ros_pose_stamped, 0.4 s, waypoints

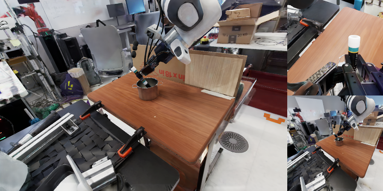R 524 45 109, -46 63 -62, 82 57 -4, 16. Camera 181 -380 352, 53 65 -54, 72 -69 -13
pose: {position: {x: 0.5242, y: 0.0454, z: 0.1093}, orientation: {x: -0.426, y: -0.793, z: -0.187, w: 0.393}}
gripper: {position: 0.0157}

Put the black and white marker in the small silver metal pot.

pose: {position: {x: 0.5330, y: 0.0411, z: 0.0880}, orientation: {x: -0.422, y: -0.797, z: -0.202, w: 0.381}}
gripper: {position: 0.0000}
